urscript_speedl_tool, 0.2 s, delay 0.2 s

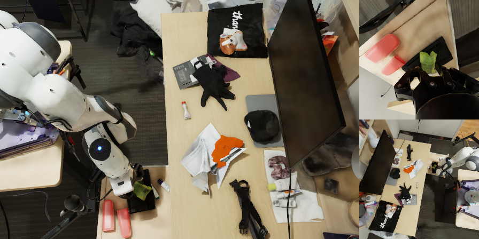R -151 1180 281, 22 97 -11, 46 0 89, 50. Camera 1140, 1 90 44, 100 -1 0

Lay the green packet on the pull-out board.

speedl(in_tool([-0.144, -0.094, 0.031, 0.27, 0.00, 1.08]), a=5)
rq_move(228)
